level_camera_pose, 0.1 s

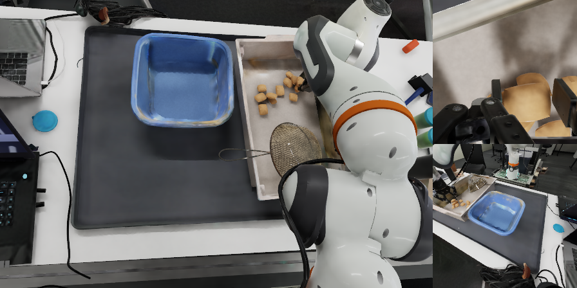R 414 809 418, -1 100 -6, -24 -7 -97, 45. Camera 855, 15 96 24, 99 -16 0
R604702354499600494476493403045

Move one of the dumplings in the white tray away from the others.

R604702354499600494476493403035
